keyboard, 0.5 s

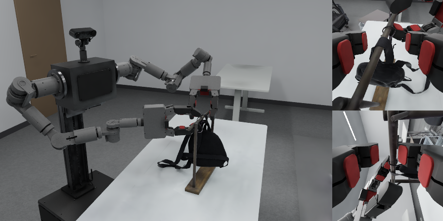R 169 568 1419, 100 -3 6, 2 100 4, 35. L 195 575 1490, -17 54 -83, -97 6 24, 96. Base. Camera 953, 0 34 94, 100 0 0

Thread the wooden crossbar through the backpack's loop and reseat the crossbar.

R> a11 f1 w1 z71 L> d2 r38 w13 z10
